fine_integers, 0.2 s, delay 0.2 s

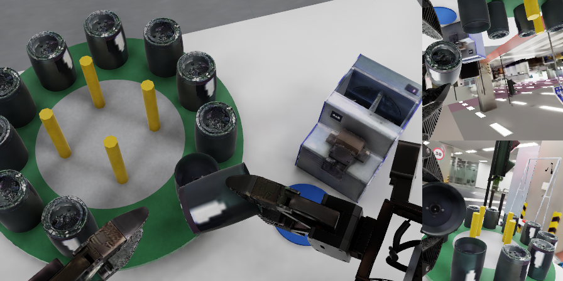R 402 -64 206, 60 77 -21, 5 -30 -95, 69. L 378 40 224, 56 -83 -5, -13 -15 98, 87. Camera 122 13 838, 49 -9 -87, -17 -98 0
40242,-6380,20647,-17808,3959,-6314,6905,37770,4037,22357,16201,3359,6010,8671

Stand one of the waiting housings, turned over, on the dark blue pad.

41458,-11460,19438,-20493,1943,-7410,4614,42599,6768,24049,17753,94,7158,8728
